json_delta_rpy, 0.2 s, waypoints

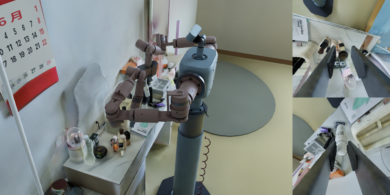R 378 -106 303, 16 -23 -96, 60 80 -9, 23. L 309 286 255, 13 20 -97, -24 96 17, 31. Camera -254 1454 1335, 31 -77 -56, -93 -37 0

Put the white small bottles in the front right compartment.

{"right": {"position": {"x": 35.4, "y": 45.8, "z": -30.9}, "rotation": {"roll": -0.9, "pitch": -8.7, "yaw": 11.4}, "grip": 0.19}, "left": {"position": {"x": 0.1, "y": 0.1, "z": 0.1}, "rotation": {"roll": 0.0, "pitch": 0.1, "yaw": 0.3}, "grip": 0.36}}
